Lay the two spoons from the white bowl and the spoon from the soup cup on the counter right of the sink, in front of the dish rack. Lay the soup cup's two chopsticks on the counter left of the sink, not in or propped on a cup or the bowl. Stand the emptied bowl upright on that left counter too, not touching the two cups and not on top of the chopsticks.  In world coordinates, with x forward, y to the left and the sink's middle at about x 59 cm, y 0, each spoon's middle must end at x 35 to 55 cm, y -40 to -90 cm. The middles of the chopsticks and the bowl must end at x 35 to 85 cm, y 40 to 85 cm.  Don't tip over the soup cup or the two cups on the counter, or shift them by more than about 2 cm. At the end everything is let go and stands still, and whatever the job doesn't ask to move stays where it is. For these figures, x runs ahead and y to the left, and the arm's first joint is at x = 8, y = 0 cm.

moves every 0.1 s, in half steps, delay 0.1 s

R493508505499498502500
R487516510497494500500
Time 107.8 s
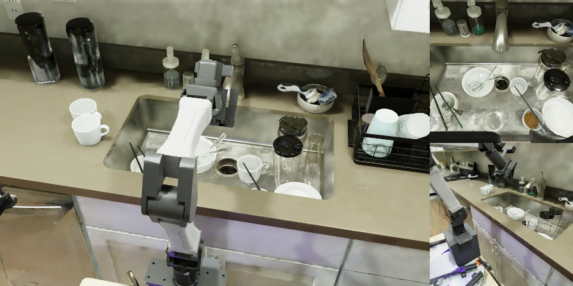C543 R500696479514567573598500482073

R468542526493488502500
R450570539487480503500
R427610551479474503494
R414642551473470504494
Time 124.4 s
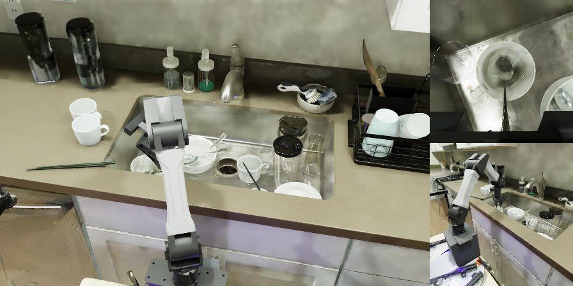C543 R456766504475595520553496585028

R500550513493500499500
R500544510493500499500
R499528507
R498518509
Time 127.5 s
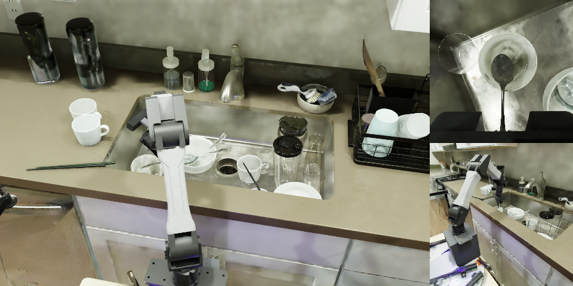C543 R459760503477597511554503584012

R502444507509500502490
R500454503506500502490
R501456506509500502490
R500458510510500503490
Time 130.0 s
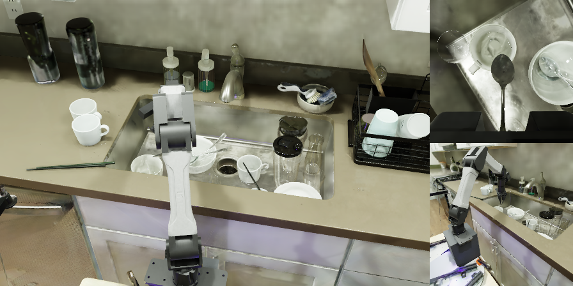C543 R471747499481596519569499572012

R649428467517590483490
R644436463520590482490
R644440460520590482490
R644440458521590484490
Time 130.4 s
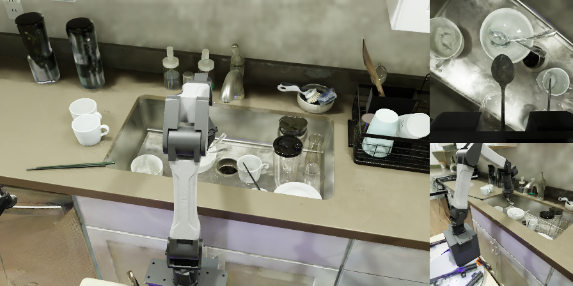C543 R494736493499595532593489536012

R644440458524590483490
R644442458526590485490
R642446456526588485490
R642452456527588486490
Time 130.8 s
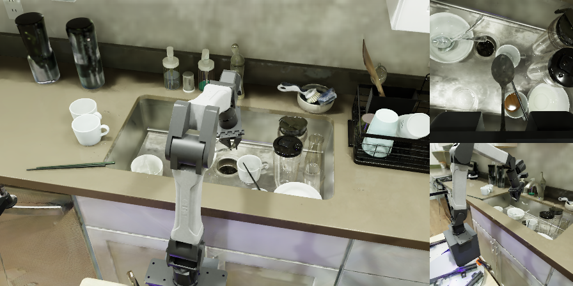C543 R517727487521590539598481491012

R642456454529588487490
R642460451530586489490
R643462452530586489490
R645468453533586488490
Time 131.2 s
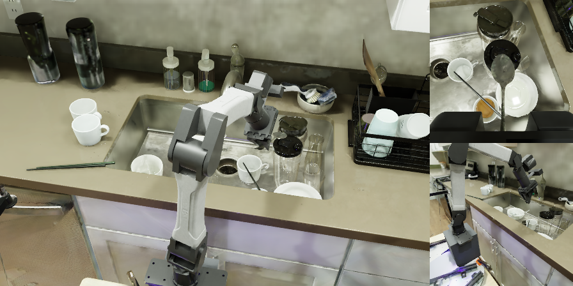C543 R541721480542583538584481449012

R648468459536586488490
R658472469539584488490
R665480475540582489490
R675496486543576489490
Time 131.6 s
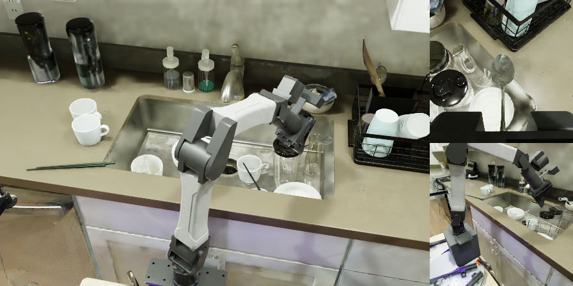C543 R564717473561573531554490416012

R677510490543572492490
R669526499540562492490
R663538507540554492490
R638554512532542495490
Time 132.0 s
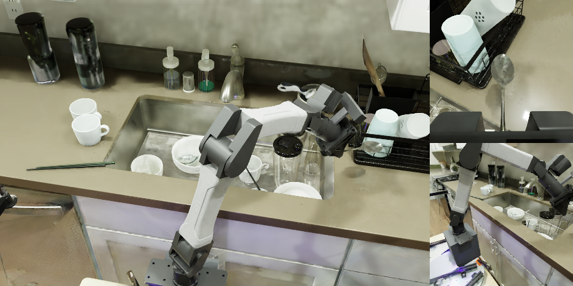C543 R592719471573564523523508403012

R616568513527534499490
R585580513516524503490
R564588514509518505490
R542584512502512507490
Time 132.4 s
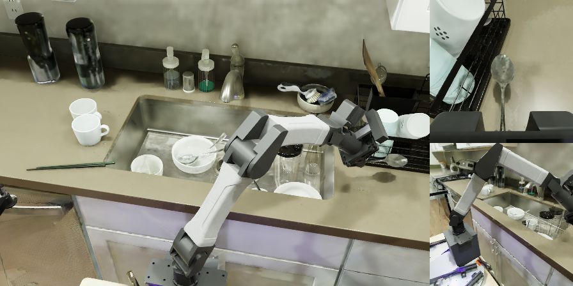C543 R609732472576563518508518402012

R531578510501510506490
R525558508500508503490
R523544506502508501490
R523528506501508498490
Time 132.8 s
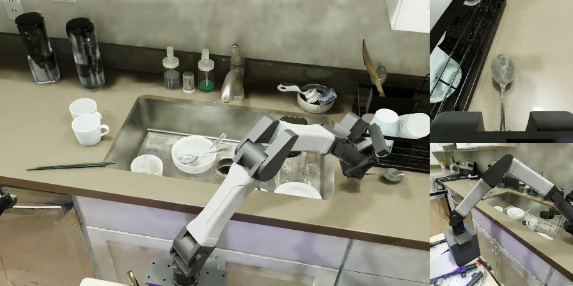C543 R610744473572567515506516402012

R523518503501508498490
R522512502503506497490
R520510501503506497490
R517510501503506497490
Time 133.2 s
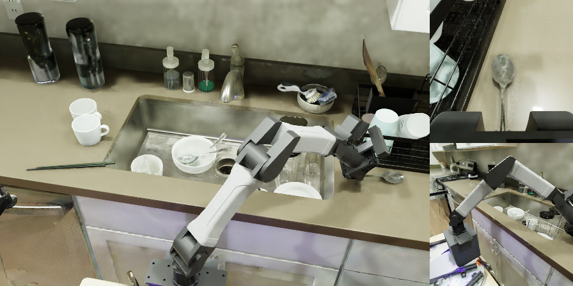C543 R611746474572568515505516401012

R517510501503506497490
R517510501501506498490
R517512498501506498490
R514510499501506498490
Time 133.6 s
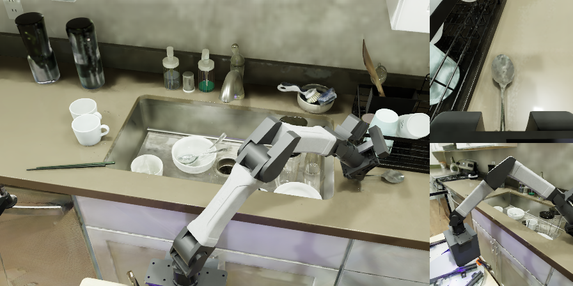C543 R612747474572567515505517402012

R509506495
R507500495
R504500498
hold
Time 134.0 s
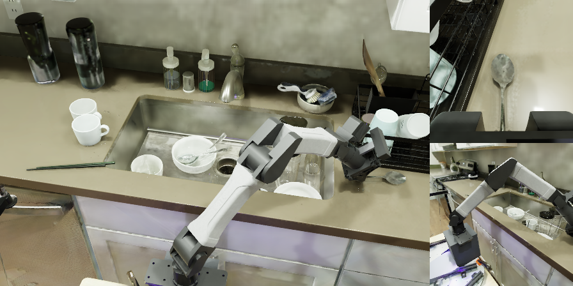C543 R613748474573567514503517402012

hold
hold
hold
R500498500500500500516
R499500502500500500516
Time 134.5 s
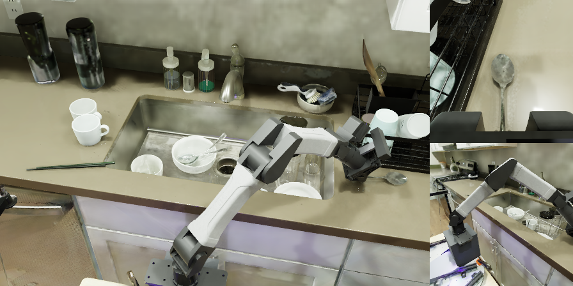C543 R613748474573567514503517402012

R499500502500500500515
hold
hold
hold
